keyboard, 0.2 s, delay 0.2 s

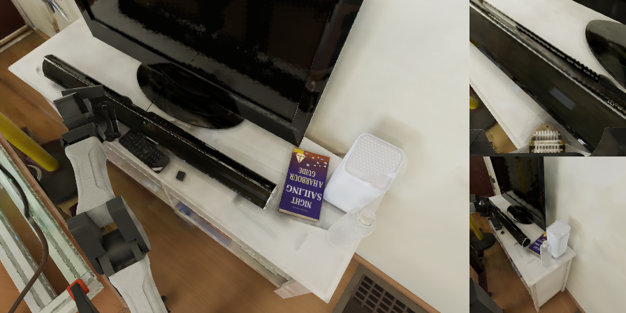R -354 758 474, -13 65 75, 98 -1 18, 41. Camera 777, 2 89 46, 100 -2 0

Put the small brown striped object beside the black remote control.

> f4 w1 x6
